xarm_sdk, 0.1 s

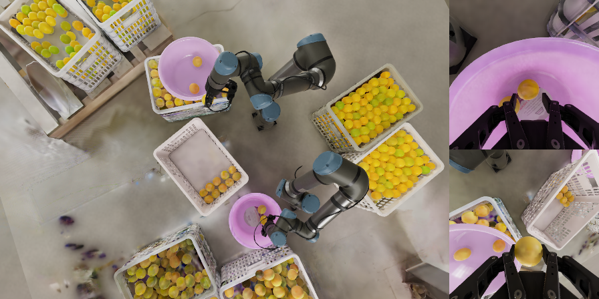R 354 -431 485, 32 4 -95, 54 82 21, 60. L 279 350 78, 0 0 -100, 77 64 0, 61. Camera 403 -102 1473, -4 -7 -100, -93 37 1
right.set_servo_cartesian([354.1, -431.1, 485.0, 167.2, 13.8, 143.7])
right.set_gripper_position(580)
left.set_servo_cartesian([278.9, 350.0, 77.6, 180.0, 0.2, 129.9])
left.set_gripper_position(589)

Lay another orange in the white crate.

right.set_servo_cartesian([361.8, -427.9, 481.8, 167.3, 13.6, 144.3])
right.set_gripper_position(199)
left.set_servo_cartesian([279.0, 349.9, 77.6, 179.9, 0.2, 130.0])
left.set_gripper_position(585)
